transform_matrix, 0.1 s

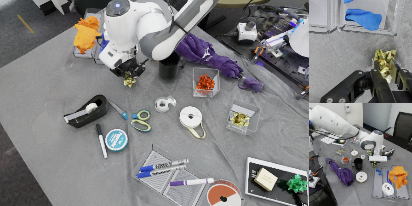R 643 -385 25, 1 0 -100, -76 65 -1, 23. Camera 902 52 777, -31 -34 -89, -74 67 0
matrix: -0.654 -0.756 0.006 0.643 -0.756 0.654 -0.003 -0.385 -0.002 -0.006 -1.000 0.025; gripper: 0.023

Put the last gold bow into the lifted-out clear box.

matrix: -0.653 -0.757 0.001 0.633 -0.757 0.653 -0.002 -0.379 0.001 -0.002 -1.000 0.058; gripper: 0.000
